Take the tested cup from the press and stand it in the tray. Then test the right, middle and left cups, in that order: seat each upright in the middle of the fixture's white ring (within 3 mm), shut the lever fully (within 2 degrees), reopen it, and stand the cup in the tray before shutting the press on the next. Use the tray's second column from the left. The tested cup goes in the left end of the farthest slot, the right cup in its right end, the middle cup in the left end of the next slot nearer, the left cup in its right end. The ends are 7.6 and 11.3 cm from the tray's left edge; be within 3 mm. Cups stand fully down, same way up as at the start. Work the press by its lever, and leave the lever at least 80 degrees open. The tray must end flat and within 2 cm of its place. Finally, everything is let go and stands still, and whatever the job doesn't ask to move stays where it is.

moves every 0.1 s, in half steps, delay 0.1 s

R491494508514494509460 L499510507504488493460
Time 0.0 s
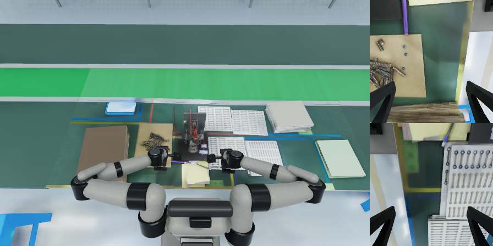C557 R560766351501600500502500600089e614678296 L472763355500600504496504400089e414679301

R479488516526486516460 L500520513509478484460
R469480521541480526466 L499536517510462472460
R463476526550476534486e506458440 L497546516511452465463e486524483
R461474528556474536500e501458446 L497554519512448463480e489520483
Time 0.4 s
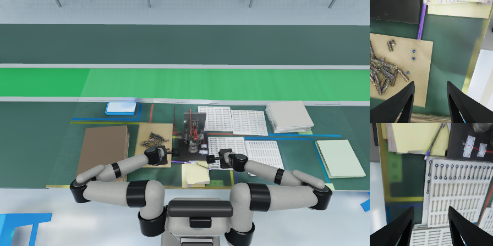C557 R552762356482595527490471595041e615675289 L474768361517597515521512403028e412684300

R466470534559474536500 L495550525515448463492
R468464544563472534500 L496546530518448463500
R466474534559472536500 L495552525514448462500
R464478530557472538500 L495554525514446462500
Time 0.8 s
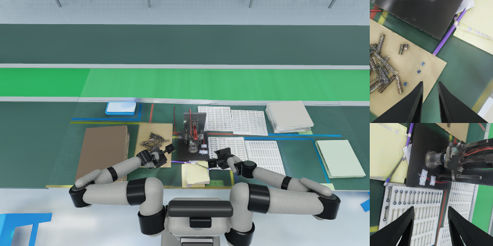C557 R543754365448563558486427567041e616675285 L473778368533586539562512422019e410691296

R460476532557470538500 L497550526517446462500
R450472531559468539500 L499548520517448462500
R447472529559468539500 L498550514518448463500
R448476524554472538500 L500544503523454467500
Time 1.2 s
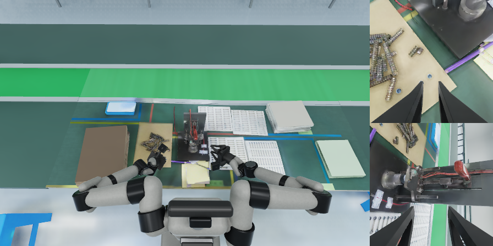C557 R537746373427525564495405531041e617685289 L471785373534572561585504447019e409700293

R469500503528484523500 L502528491516470484500
R477522478506490515500e507578480 L505514488506486500500e513668373
R472514490517486520500 L508518481514470499500e582744300
R457488511520488517500 L504540461519452493500e639760272
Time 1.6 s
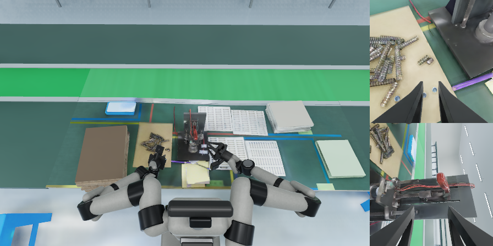C557 R532744374418504558504401513041e618705288 L472784380531559574591504459019e414720281

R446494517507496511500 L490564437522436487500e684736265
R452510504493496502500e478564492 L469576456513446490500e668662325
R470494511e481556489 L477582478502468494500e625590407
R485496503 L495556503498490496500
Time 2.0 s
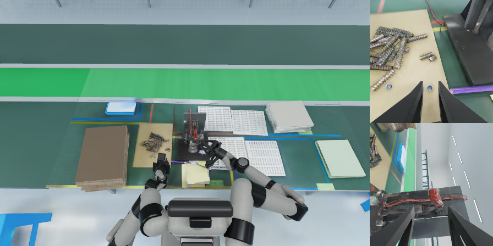C557 R525742379418498557508401509041e615719287 L471798372512552585599500486019e433748259

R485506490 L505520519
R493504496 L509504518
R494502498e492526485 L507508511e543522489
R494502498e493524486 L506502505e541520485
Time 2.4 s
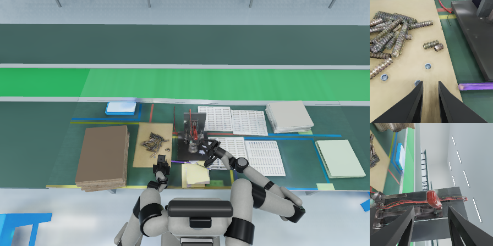C557 R524743378418499557509401510041e614722286 L471801375512551585599501485019e440753257

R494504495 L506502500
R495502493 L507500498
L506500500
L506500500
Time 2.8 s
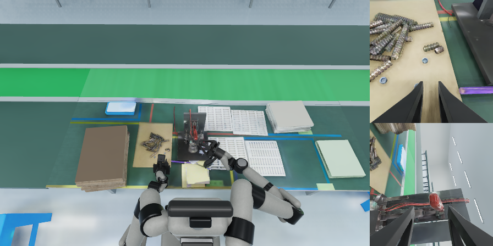C557 R523743378417498556509401510041e613724285 L471801375512551585599500487019e444754256

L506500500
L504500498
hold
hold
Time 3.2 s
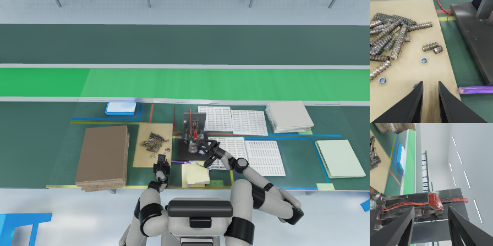C557 R524743377417499556509401510041e612725285 L471801375512551585599500486019e444754256

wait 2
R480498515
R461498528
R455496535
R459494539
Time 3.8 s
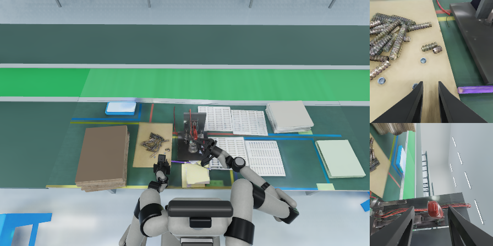C557 R517743381417499556509401511041e610729287 L472801375512551585599500486019e444754255

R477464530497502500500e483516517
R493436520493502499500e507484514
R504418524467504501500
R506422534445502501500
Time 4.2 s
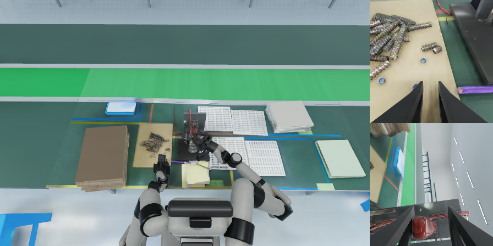C557 R514735384417505556510403524041e608728292 L472801375512551585599500486019e444754255

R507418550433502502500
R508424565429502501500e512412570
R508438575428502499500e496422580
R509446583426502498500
